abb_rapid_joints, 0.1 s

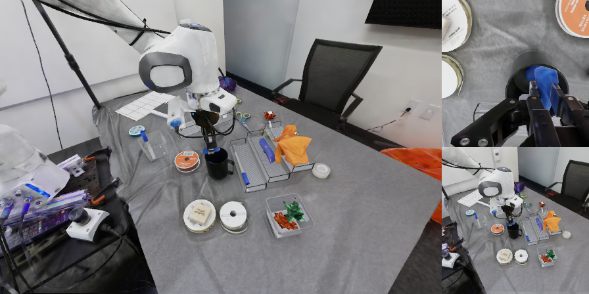R joints -35 22 7 -121 -6 142 0, 510 -274 136, -2 -1 -100, 42 91 -2, 18. Camera 307 -658 536, 40 62 -67, 81 -58 -6
MoveAbsJ [-34.7,21.7,6.9,-120.6,-6.4,141.9,0.3], vmax, fine, tool0;
g_MoveTo 17.9;

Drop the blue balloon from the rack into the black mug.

MoveAbsJ [-35.5,22.1,7.3,-119.9,-5.4,142.7,-1.8], vmax, fine, tool0;
g_MoveTo 0.3;
